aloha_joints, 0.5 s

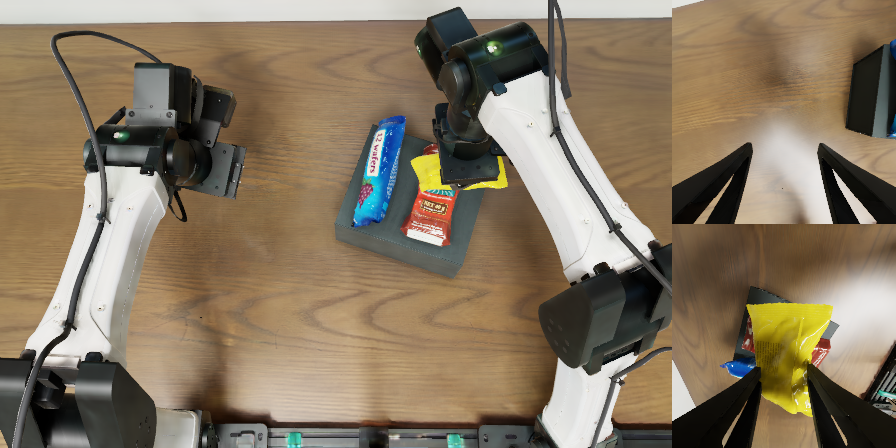R joints 23 116 118 -91 4 109, 359 -113 201, 4 -6 -100, -100 -7 -3, 43. L joints -3 91 78 -53 5 11, 373 219 185, 39 -10 -91, -24 -97 0, 66. Camera 32 31 899, 34 2 -94, 1 -100 -2
[-0.054, 1.584, 1.357, -0.934, 0.095, 0.194, 0.73, 0.406, 2.023, 2.052, -1.581, 0.064, 1.910, 0.48]

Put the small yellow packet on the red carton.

[-0.054, 1.584, 1.357, -0.934, 0.095, 0.194, 0.73, 0.408, 2.058, 2.047, -1.577, 0.057, 1.911, 0.46]
